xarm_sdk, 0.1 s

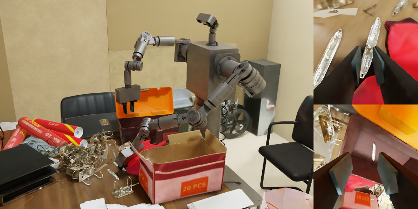R 458 -161 203, 0 0 -100, -94 -33 0, 41. L 585 152 18, 31 -44 -84, -82 -57 0, 18. Camera 942 1680 934, -32 -88 -34, -94 34 0
right.set_servo_cartesian([457.6, -160.5, 203.1, -179.9, -0.1, -70.6])
right.set_gripper_position(420)
left.set_servo_cartesian([585.3, 152.0, 18.4, 179.9, -32.7, -55.1])
left.set_gripper_position(188)

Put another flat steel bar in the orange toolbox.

right.set_servo_cartesian([457.6, -160.6, 203.2, -179.9, -0.1, -70.6])
right.set_gripper_position(407)
left.set_servo_cartesian([585.0, 153.1, 19.7, 180.2, -32.6, -54.9])
left.set_gripper_position(0)
